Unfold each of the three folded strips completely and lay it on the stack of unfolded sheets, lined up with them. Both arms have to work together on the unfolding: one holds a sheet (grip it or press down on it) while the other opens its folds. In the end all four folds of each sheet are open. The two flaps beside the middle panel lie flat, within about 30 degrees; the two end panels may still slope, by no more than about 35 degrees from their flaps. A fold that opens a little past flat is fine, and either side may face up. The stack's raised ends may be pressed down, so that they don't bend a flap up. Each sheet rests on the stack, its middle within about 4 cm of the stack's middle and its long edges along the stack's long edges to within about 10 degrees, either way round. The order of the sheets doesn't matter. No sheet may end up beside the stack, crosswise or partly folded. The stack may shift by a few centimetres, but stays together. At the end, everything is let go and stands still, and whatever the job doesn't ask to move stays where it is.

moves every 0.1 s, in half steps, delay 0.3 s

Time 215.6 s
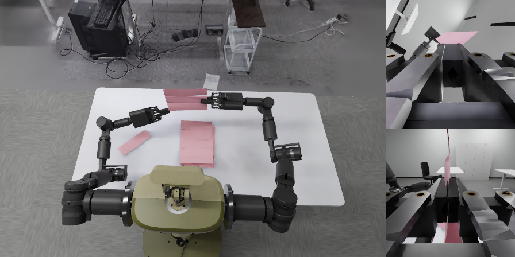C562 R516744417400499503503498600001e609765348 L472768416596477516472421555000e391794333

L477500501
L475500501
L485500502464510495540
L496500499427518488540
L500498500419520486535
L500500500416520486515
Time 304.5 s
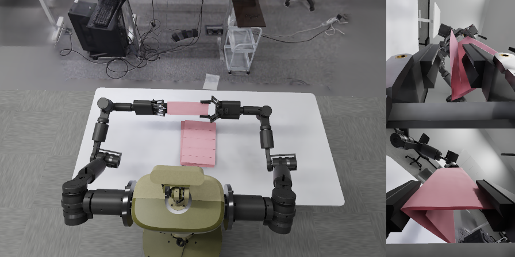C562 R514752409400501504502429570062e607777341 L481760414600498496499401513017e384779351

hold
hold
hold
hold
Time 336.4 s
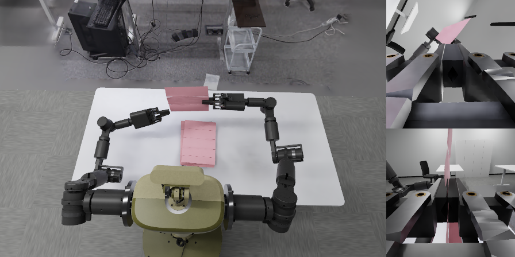C562 R519745416400501504504501600001e612765347 L472771416596475515472429565005e384794333

L500494497446520500500
L503486494471520511500
L503480494478522515500
L503480494479522514500
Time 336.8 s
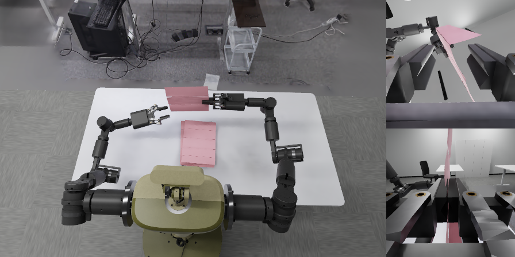C562 R519745416400501504504501600001e612765347 L472771416597477513481476595039e380791336

L503480494479520514500
L503480494478522515500
L514486496489512509500
L523490499
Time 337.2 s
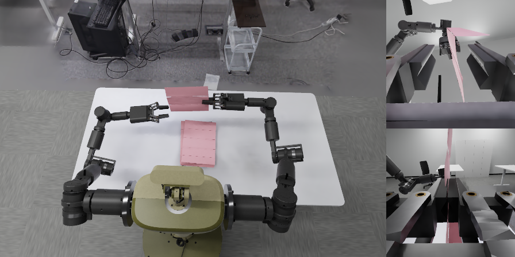C562 R519745416400501504504501600001e612765347 L473767414599489501498491600039e375783345

L528498499
L528498499
L526502504
L523504510497500500500
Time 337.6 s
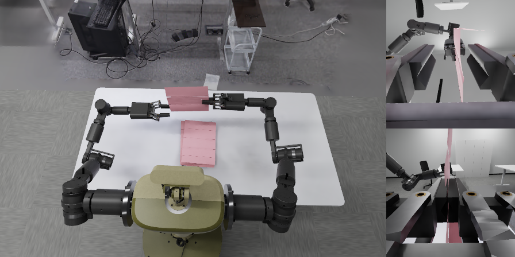C562 R519745416400501504504501600001e612765347 L476765414600493496504496600039e375778350

L516502509
L509504511
L508508512
L508506512
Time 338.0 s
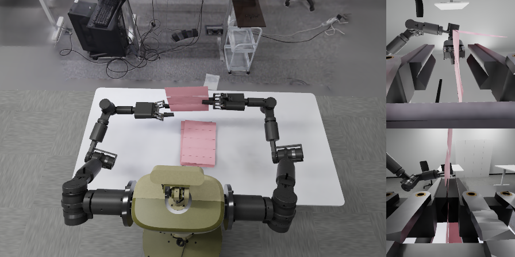C562 R519745416400501504504501600001e612765347 L481765415600493496504498600039e378777351

L505508507
L503512503499502499500
L501514501
L501510501
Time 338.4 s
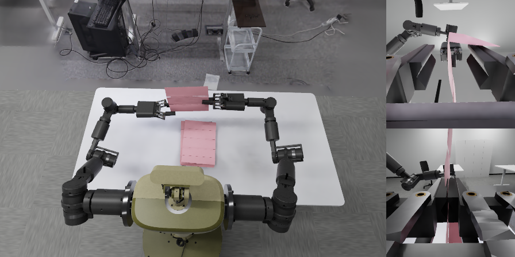C562 R519745416400501504504501600001e612765347 L482767418600493496504498600039e380775353

L501508501
L501508501
L500508500
L500506497499500501479
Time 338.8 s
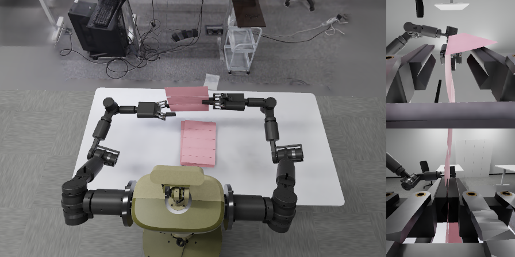C562 R519745416400501504504501600001e612765347 L483770418600493495505498600039e381775354

L501504496499500501479
L501504496500500500485
L500504497
L500504497
